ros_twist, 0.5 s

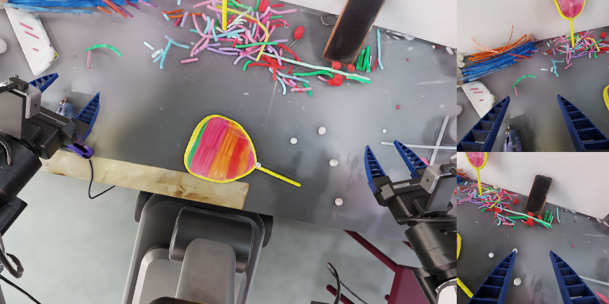R 343 -303 165, 74 28 -62, 38 -93 3, 58. L 328 329 153, 78 -18 -60, -22 -97 0, 81. Camera 297 63 699, -5 -9 -99, 21 -97 8

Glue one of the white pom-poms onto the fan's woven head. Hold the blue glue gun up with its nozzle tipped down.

right_twist: {linear: {x: -0.005, y: 0.053, z: -0.043}, angular: {x: -0.12, y: 0.13, z: 0.37}}
right_gripper: {position: 0.036}
left_twist: {linear: {x: -0.092, y: 0.069, z: -0.066}, angular: {x: 0.01, y: 0.16, z: 0.20}}
left_gripper: {position: 0.080}
